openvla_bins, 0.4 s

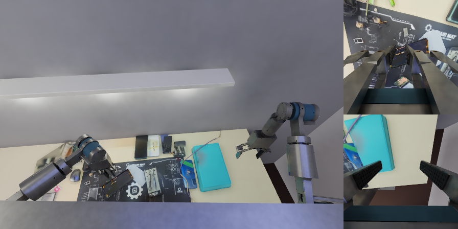R 377 215 823, 0 64 77, 100 0 0, 92. L -332 329 893, -1 64 77, 95 -23 20, 24. Base. Camera 958, 2 -64 -77

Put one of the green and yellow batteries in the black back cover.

128 128 128 128 128 128 252 119 115 125 127 181 194 71 128 128 128
